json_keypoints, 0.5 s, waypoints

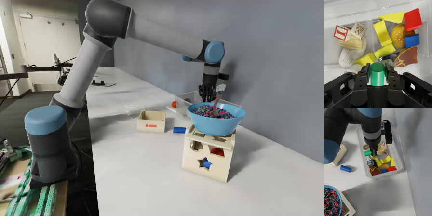R 700 0 125, 1 6 -100, 0 -100 -6, 27. Camera 124 -618 355, 43 85 -32, 90 -44 5
{"arm": {"points": [698.4, -6.5, 245.1, 700.0, 23.4, 126.6, 699.9, -23.0, 124.0]}}

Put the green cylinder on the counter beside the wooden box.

{"arm": {"points": [696.4, -5.1, 270.5, 698.2, 11.7, 151.3, 698.2, -8.7, 150.1]}}
